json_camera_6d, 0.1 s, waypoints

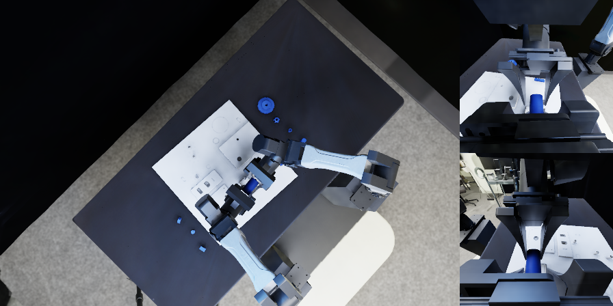R 80 99 1329, -56 69 46, -75 -66 8, 48. L 56 130 1320, 57 -61 55, 77 63 -9, 29. Camera 1428, 0 -8 -100
{"right": {"position": [0.080, 0.099, 1.329], "rotation": [-0.353, 0.301, -0.886, -0.751, -0.656, 0.077], "gripper": 0.048}, "left": {"position": [0.056, 0.130, 1.320], "rotation": [0.291, -0.475, -0.831, 0.770, 0.632, -0.091], "gripper": 0.029}}

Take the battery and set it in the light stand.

{"right": {"position": [0.109, 0.091, 1.329], "rotation": [-0.345, 0.308, -0.887, -0.756, -0.652, 0.067], "gripper": 0.048}, "left": {"position": [0.040, 0.155, 1.321], "rotation": [0.279, -0.483, -0.830, 0.776, 0.623, -0.101], "gripper": 0.019}}
